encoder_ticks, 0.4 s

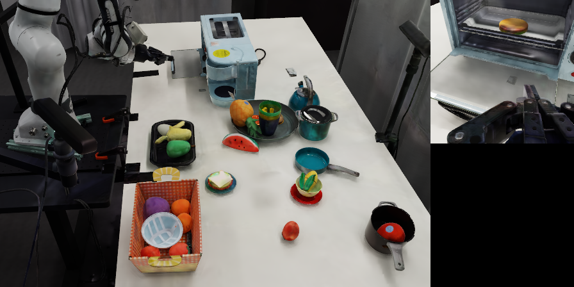R joints 34 19 21 -151 -141 117 -14, 380 374 115, 87 33 -37, 35 -94 0, 0. Camera 458 -1207 962, 5 77 -64, 100 -7 0
2440,2262,2288,333,438,3375,1890,0

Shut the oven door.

2467,2320,2300,301,457,3288,1932,0
